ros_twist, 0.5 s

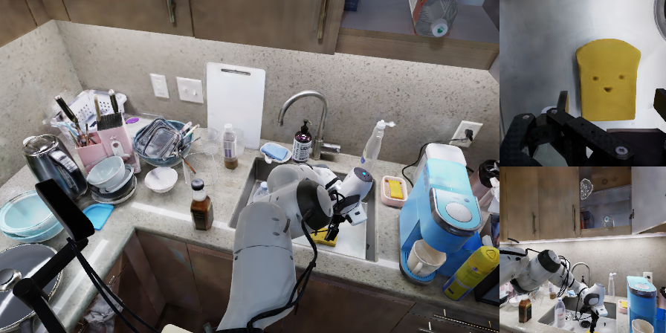R 684 -68 -97, -1 15 -99, 100 4 -1, 87. Camera -107 -10 977, 67 23 -70, 33 -95 0

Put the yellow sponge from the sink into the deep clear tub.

twist: {linear: {x: -0.001, y: -0.008, z: -0.026}, angular: {x: 0.00, y: -0.01, z: -0.01}}
gripper: {position: 0.087}
